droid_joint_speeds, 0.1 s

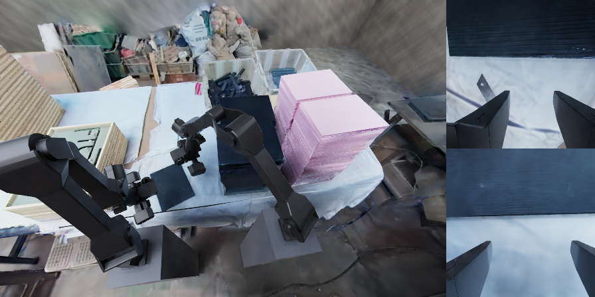R joints 38 144 95 -36 -15 -71, 335 87 83, -10 26 -96, 94 33 -1, 60. L joints 16 107 13 23 9 87, 215 268 83, 35 -5 -94, -89 -32 -31, 33. Camera -80 -8 766, 58 -9 -81, -14 -99 0

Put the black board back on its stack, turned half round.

[0.00, 0.00, 0.00, 0.00, 0.00, 0.00, 0.30, 0.00, 0.00, 0.00, 0.00, 0.00, 0.00, 0.63]
